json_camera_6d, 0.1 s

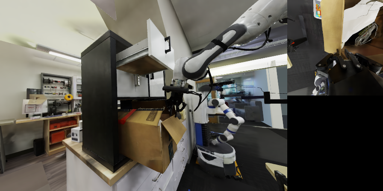R 189 122 578, -13 99 10, -80 -17 57, 30. Camera 370, -5 -100 5
{"arm": {"position": [0.189, 0.122, 0.578], "rotation": [-0.582, 0.007, -0.813, -0.802, -0.168, 0.573], "gripper": 0.030}}

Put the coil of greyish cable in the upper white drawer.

{"arm": {"position": [0.181, 0.092, 0.589], "rotation": [-0.643, 0.043, -0.765, -0.745, -0.268, 0.611], "gripper": 0.030}}
